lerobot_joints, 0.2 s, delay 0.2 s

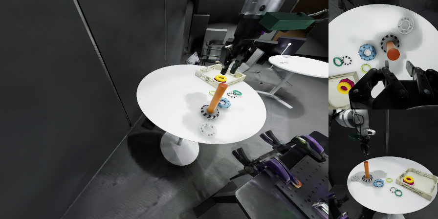R joints 15 2 -5 -125 2 127 17, 527 99 254, -1 2 -100, 14 99 1, 46. Camera 278 509 437, 63 -29 -72, -42 -91 1
{"j1.pos": 15.4, "j2.pos": 1.8, "j3.pos": -5.3, "j4.pos": -125.4, "j5.pos": 2.3, "j6.pos": 126.9, "j7.pos": 17.4, "grip.pos": 53}

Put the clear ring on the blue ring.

{"j1.pos": 19.1, "j2.pos": -3.3, "j3.pos": -1.2, "j4.pos": -133.6, "j5.pos": 0.5, "j6.pos": 130.6, "j7.pos": 26.5, "grip.pos": 53}
